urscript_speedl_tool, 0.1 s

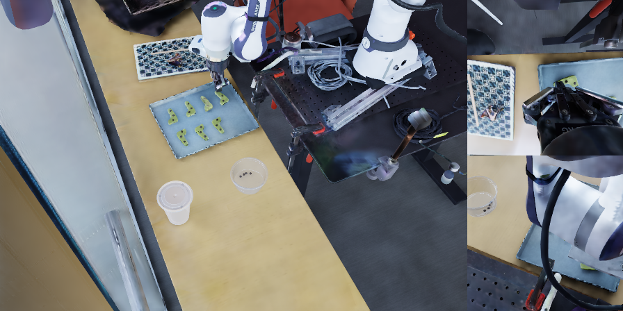R -53 1208 1149, 1 100 1, 38 1 -92, 6. Camera 1241, 0 82 58, 100 0 0

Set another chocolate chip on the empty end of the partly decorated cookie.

speedl(in_tool([0.000, 0.000, 0.000, 0.00, 0.00, 0.00]), a=5)
rq_move(254)
